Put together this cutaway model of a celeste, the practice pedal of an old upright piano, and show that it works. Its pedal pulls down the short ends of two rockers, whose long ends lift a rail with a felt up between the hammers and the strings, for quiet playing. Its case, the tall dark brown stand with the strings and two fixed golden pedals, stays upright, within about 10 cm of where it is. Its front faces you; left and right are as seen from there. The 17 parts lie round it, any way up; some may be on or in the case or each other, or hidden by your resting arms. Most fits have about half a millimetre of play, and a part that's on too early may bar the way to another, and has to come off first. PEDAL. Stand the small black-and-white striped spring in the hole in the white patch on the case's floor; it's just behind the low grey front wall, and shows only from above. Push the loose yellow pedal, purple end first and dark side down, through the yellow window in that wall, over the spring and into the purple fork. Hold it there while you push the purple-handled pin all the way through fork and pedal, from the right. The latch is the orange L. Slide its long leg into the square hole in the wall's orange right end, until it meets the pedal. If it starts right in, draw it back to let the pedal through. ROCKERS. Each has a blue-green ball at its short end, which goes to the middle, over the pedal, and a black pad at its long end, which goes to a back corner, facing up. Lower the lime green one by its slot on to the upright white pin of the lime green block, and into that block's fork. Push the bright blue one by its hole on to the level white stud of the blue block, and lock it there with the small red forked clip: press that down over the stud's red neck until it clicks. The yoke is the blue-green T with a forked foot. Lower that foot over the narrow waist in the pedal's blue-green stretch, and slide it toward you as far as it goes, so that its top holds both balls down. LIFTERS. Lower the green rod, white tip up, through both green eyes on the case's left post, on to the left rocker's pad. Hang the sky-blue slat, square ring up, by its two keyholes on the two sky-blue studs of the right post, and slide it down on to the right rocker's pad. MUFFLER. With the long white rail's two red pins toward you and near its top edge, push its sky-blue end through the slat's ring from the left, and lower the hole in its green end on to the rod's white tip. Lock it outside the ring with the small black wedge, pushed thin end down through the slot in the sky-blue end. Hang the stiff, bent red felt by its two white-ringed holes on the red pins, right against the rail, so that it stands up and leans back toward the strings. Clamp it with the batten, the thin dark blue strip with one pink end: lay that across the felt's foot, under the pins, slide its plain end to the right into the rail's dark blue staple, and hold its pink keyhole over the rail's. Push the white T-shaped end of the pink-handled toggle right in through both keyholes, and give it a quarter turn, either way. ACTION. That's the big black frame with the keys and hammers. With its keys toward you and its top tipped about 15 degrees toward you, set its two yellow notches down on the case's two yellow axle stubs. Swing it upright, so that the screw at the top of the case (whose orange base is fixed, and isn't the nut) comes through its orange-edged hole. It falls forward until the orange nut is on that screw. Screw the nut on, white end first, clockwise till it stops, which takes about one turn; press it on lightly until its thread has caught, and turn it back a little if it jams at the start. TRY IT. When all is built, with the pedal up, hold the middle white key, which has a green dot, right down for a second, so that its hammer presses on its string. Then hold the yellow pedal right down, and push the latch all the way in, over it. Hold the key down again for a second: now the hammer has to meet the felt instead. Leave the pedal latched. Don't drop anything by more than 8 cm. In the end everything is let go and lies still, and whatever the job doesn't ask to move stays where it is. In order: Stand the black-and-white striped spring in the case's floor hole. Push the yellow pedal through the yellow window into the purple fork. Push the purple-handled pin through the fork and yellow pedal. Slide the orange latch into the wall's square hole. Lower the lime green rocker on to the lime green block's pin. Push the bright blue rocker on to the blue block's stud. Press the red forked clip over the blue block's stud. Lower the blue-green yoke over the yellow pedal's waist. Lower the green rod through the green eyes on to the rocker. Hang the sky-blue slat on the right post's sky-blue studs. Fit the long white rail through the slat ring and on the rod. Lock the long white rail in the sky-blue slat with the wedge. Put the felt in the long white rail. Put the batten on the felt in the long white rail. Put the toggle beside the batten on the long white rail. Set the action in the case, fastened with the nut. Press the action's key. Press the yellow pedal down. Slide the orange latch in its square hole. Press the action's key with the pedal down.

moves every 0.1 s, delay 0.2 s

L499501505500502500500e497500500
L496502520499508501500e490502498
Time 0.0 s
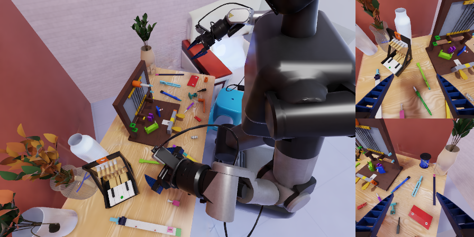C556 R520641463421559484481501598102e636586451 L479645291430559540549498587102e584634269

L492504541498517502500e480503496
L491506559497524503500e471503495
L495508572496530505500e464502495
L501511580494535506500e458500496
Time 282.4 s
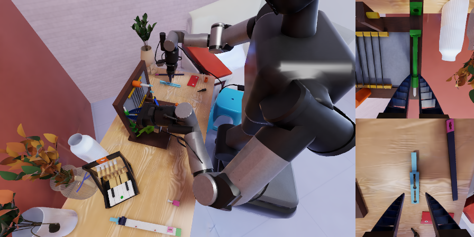C556 R490691460495600501526500596050e553605442 L443640345406525523476502403015e529621266

L500504500
L500504500
L500506500
L500506500
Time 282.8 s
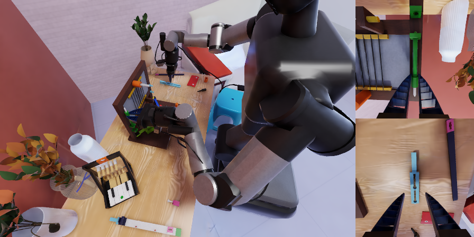C556 R490691460495600501526500596050e553605442 L443641345406525523476502403015e529621266

L500506500
L500505500
L500505500
L500504500
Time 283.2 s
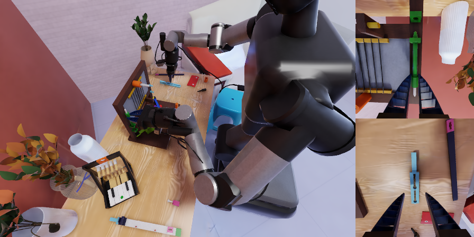C556 R490691460495600501526500596050e553605442 L443643345406525523476502403015e530622266

L500503500
L500504500
L500505500
L500505500
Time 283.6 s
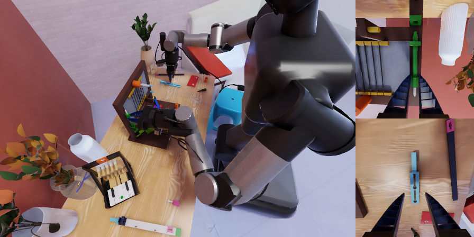C556 R490691460495600501526500596050e553605442 L443645345406525523476502403015e530622267

L500503500
L500503500
L500504500
L501505500
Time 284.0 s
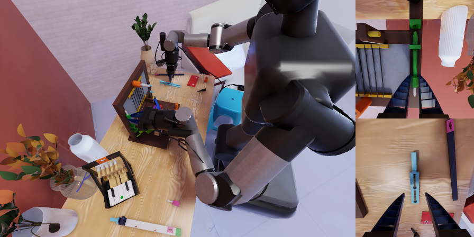C556 R490691460495600501526500596050e553605442 L443647345406525523476502403015e531623267

L501504500
L500502500
hold
hold
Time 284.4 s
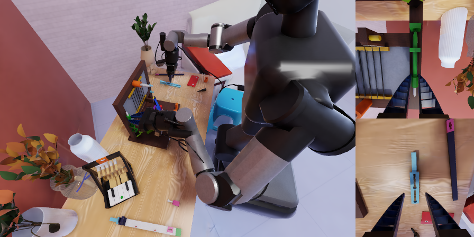C556 R490691460495600501526500596050e553605442 L443648345406525523476502403015e531623267

hold
L500502500
L500503500
L500504500
L500504501
L500505500
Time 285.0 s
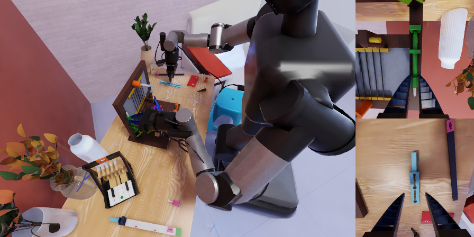C556 R490691460495600501526500596050e553605442 L443649345406525523476502403015e532624267

L500504500
L500504500
L500504500
L500505500
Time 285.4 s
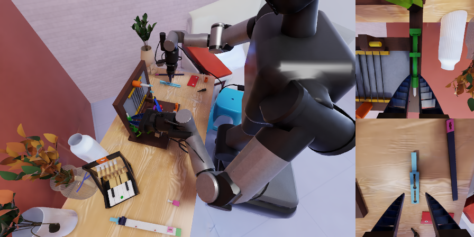C556 R490691460495600501526500596050e553605442 L443651345406525523476502403015e532624268

L500505500
L500506500
L501507500
L501508500
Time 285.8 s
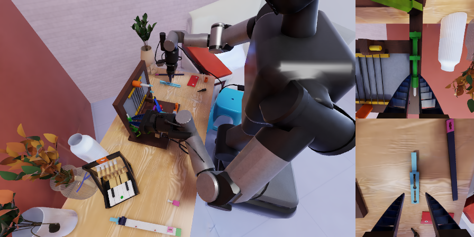C556 R490691460495600501526500596050e553605442 L443652345406525523476502403015e532625268

L501510500
L500506500
L500505500
L500504500
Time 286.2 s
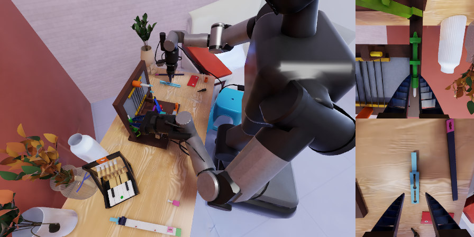C556 R490691460495600501526500596050e553605442 L443655345406525523476502403016e533625269

L501505500
L501505500
L500505500
L500505500
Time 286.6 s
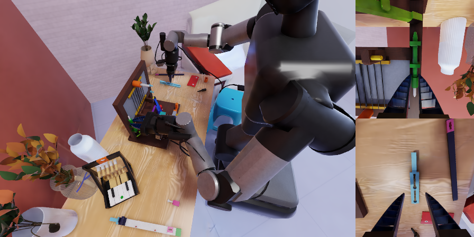C556 R490691460495600501526500596050e553605442 L443656345406525523476502403016e533626269

L500505500
L501505500
L500504500
L500505500
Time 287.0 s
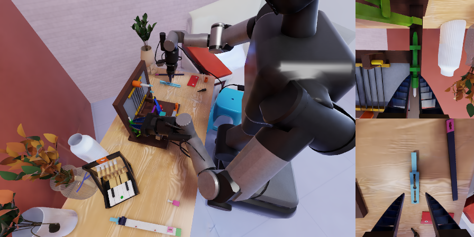C556 R490691460495600501526500596050e553605442 L443659345406525523476502403016e534626269

L500503500
hold
hold
hold
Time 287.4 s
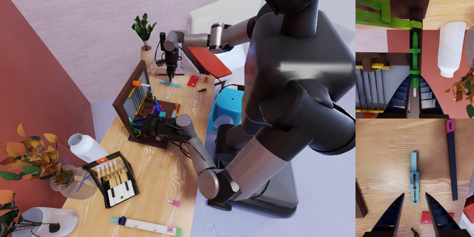C556 R490691460495600501526500596050e553605442 L443660345406525523476502403016e534627270

L500500500499500500514
L500500500499500500508
hold
hold
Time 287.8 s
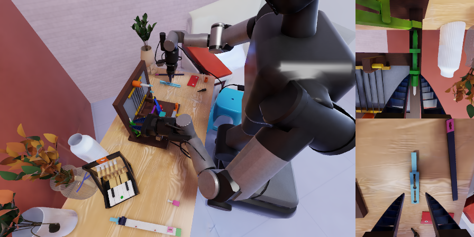C556 R490691460495600501526500596050e553605442 L443660345406526523476502403023e534627270

hold
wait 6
L511497498e506501494
L532492493e516502484
L537493489e519501480
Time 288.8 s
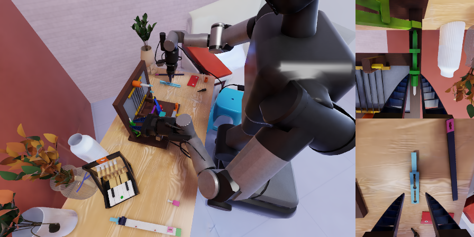C556 R490691460495600501526500596050e553605442 L444659345406526523476502403024e535627269

L521499492e511500488
L505501496
L500501497
L500501498
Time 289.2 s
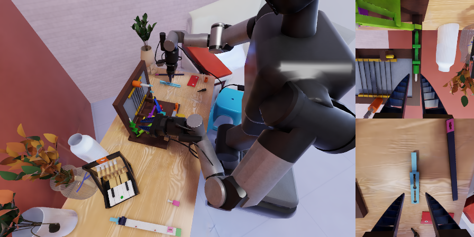C556 R490691460495600501526500596050e553605442 L454657343406526524476502403024e539627265

L500501498
L500501498
L500501498
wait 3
R500506500500499500492
R499512500500499500492
R500514500500500500495
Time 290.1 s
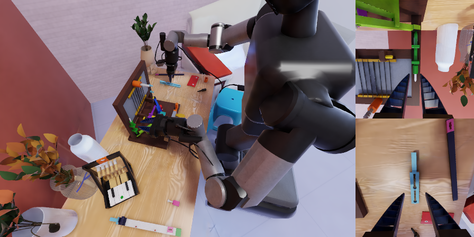C556 R490691460495600501526500596050e553605442 L454657343406526523476502403024e539627265

R500513500
R500513501
R499510500
R499509500
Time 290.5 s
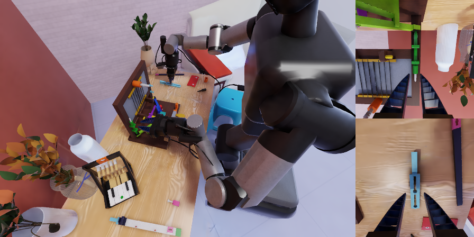C556 R490696460494600501526500597043e551606440 L454657342406526523476502403024e539627265

R499508500
R500508500
R500508501
R500505501
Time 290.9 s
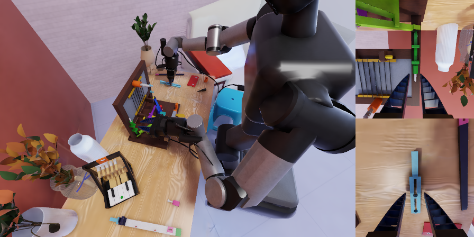C556 R490700460494600501526501597043e549605437 L454657342406526523476502403024e539627265

R500502500500500500460
R499500500500500500460
R500500500500500500471
R500500500500500500475
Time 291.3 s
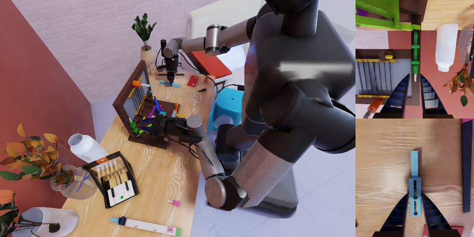C556 R490702460494600501526501597027e547605436 L454657342406526523476502403024e539627265

R500500501500500500475
R501501501500500500475
R500494500
R500488500
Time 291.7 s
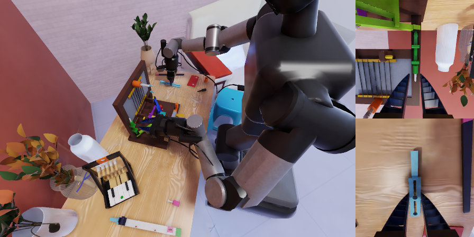C556 R490702460494600501526501597025e547604436 L454657342406526523476502403024e539627265

R500486502
R500486501
R500490500
R500496500
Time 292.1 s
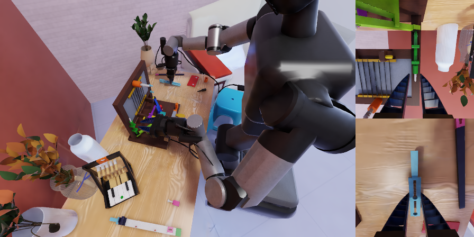C556 R490698460494600501526500597025e550605438 L454657342406526523476502403024e539627265

hold
hold
hold
L499499497499500501500e501500498
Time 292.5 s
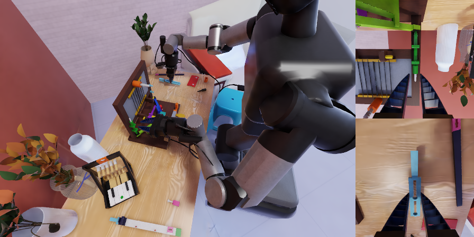C556 R489696460494600501526500597025e551605439 L454657342406526523476502403024e539627264

L495499490494500504500e504500496
L491498481488501508500e508500492
L488498471481501511500e511499489
L487499461474501513500e515499486
L488500455469501514500e518498483
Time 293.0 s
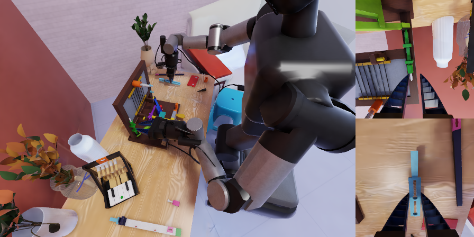C556 R489696460494600501526501597025e551605439 L452657339405522522476492403024e541627263

L490504449463501515500e521497482
L494507447457502515500e523495481
L499512443451503513500e525493479
L504518442447504511500e526491478
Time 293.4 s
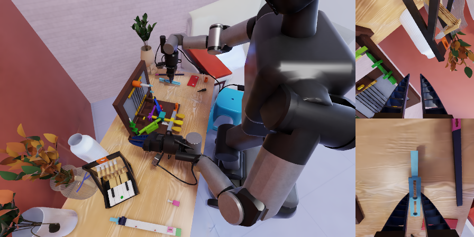C556 R489696460494600501526501597025e551605439 L447656322402509518480445419024e548626257

L509524441444505510500e526489479
L514530440441507507500e527487479
L519536437440508504500e527485480
L524539434442509501500e525484481
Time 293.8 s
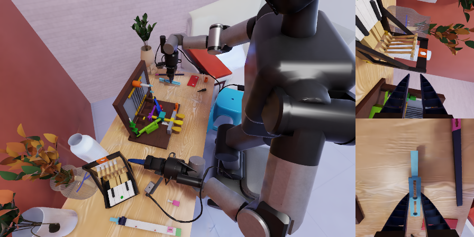C556 R489696460494600501526501597025e551605439 L449664297402506521493400494024e559622247

L528541433443510498500e523483483
L530539432446511497500e521483485
L531536433450511495500e518484487
L531532436455510494500e516484489
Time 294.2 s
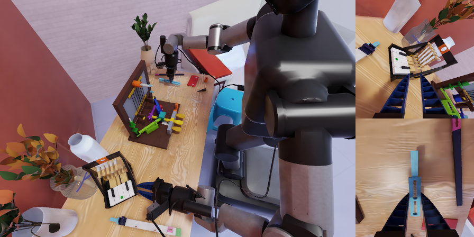C556 R489696460494600501526501597025e551605439 L460680271406524524500431572024e569616240

L529525442462510493500e513486491
L526519450470508494500e511488493
L519512462478506496500e507491495
L512508478487503497500e504495497
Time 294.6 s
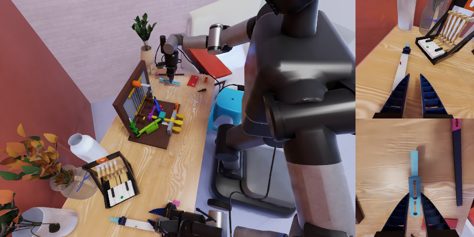C556 R489696460494600501526501597025e551605439 L472693247412545517511485598024e575610235

L503502491495501499500e502498499
L500499497
hold
hold
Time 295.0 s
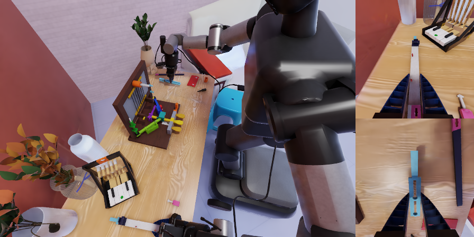C556 R489696460494600501526501597025e551605439 L476695239414550513515500599024e576608234

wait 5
R501501502501500499490e499500499
R504501506505500498490e500501499
R506501511509500497490e502503500
R509501517513500496490e504504499
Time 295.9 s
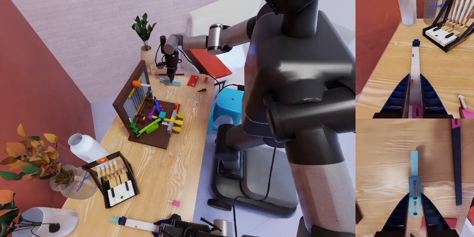C556 R490696461495600503526499596025e551606439 L476695238414550513515501599024e576608234

R512501524517500495490e505506499
R511498525520500496490e506507499
R509495525523500498490e508509499
R505491524525499500490e509509499
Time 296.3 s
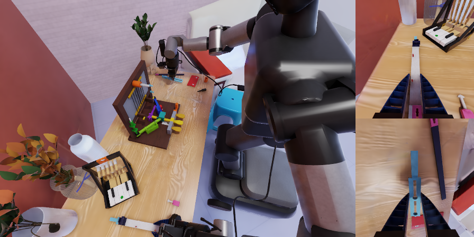C556 R494696468500598520527481594025e552607439 L476695238414550513515501599024e576608234

R500486522527498502490e509509499
R494482516527496506490e510510499
R488479506526494510490e512511500
R485478495524492514490e513511500
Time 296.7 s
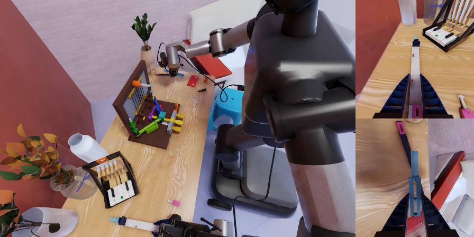C556 R496690481500582558529445578025e556611439 L476695238414550513515501599024e576608234

R481477484521490517490e514510500
R481477473518489520490e514510499
R481478462514487522490e514510499
R484480452509485523490e514509499
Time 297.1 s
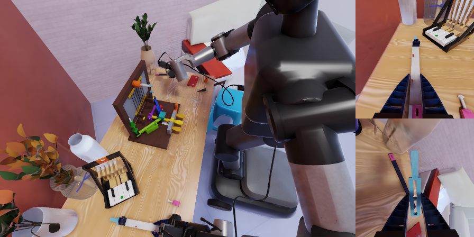C556 R489680479477554581538429559025e561615439 L476695238414550513515501599024e576608234

R488482446504485524490e514509500
R493483443500485523490e514508499
R498485442497485522490e513507499
R503486444495486520490e512506500
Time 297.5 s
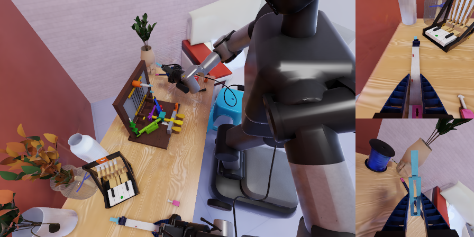C556 R482670461447530579552438559025e566619438 L476695238414550513515501599024e576608234

R507488449493487517490e511505500
R508489455492489515490e510504500
R508491464493491511490e508503500
R507493473494493508490e505502500
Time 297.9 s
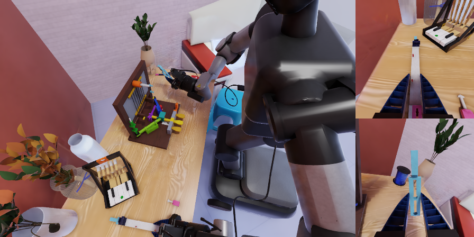C556 R483664442428518567555456571025e571621438 L476695238414550513515501599024e576608234

R505496484496496505490e503501500
R502499493e501501499
R500500497
R500500497
